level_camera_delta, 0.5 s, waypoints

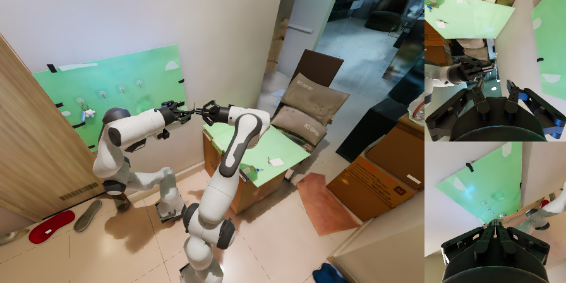R -66 503 680, -95 6 31, -9 89 -45, 3. L -115 457 647, 63 18 76, -74 -16 65, 58. Camera 1512, 0 72 69, 100 0 0

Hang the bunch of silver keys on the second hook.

R500500500500500500498 L501503501500500500500
